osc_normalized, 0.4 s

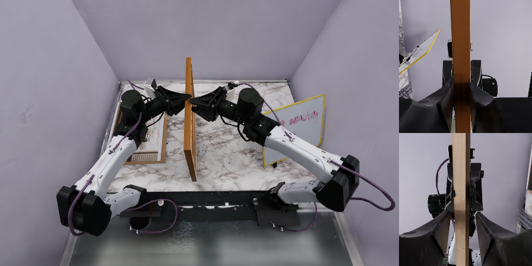R 279 56 374, 53 85 -4, -4 -3 -100, 37. L 309 84 371, 61 -79 2, 3 5 100, 20. Camera -112 42 853, 49 -1 -87, -1 -100 0

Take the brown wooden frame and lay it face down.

[0.000, 0.013, 0.001, 0.005, 0.005, -0.002, 0.13, 0.000, 0.000, 0.000, 0.000, 0.000, 0.000, 1.00]
